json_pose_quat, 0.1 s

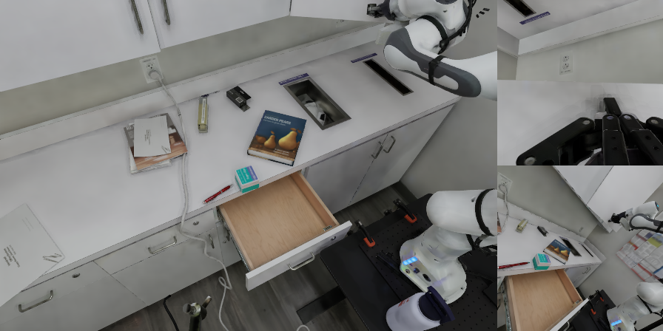R 607 -90 511, 73 -37 -58, 46 89 1, 0. Camera -33 714 983, 52 -28 -80, -47 -88 0
{"arm": {"position": [0.607, -0.090, 0.511], "rotation": [0.448, 0.215, 0.861, -0.106], "gripper": 0.000}}

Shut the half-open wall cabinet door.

{"arm": {"position": [0.658, -0.117, 0.516], "rotation": [0.452, 0.165, 0.873, -0.084]}}
